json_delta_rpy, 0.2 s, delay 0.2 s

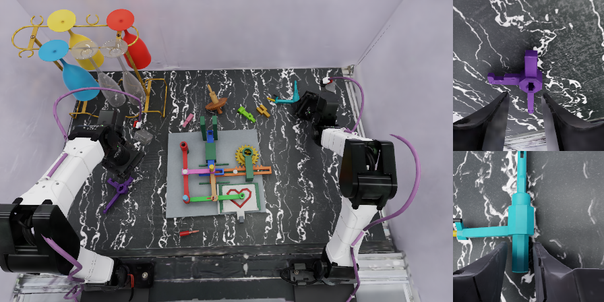R 583 -305 24, 88 10 -47, -10 -92 -37, 29. L 303 314 77, 7 3 -100, -55 -84 -6, 36. Camera 73 -3 839, 37 -2 -93, -2 -100 1

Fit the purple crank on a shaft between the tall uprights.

{"right": {"grip": 0.32}, "left": {"position": {"x": 1.4, "y": -1.5, "z": -2.9}, "rotation": {"roll": 0.7, "pitch": 1.6, "yaw": 0.3}, "grip": 0.40}}
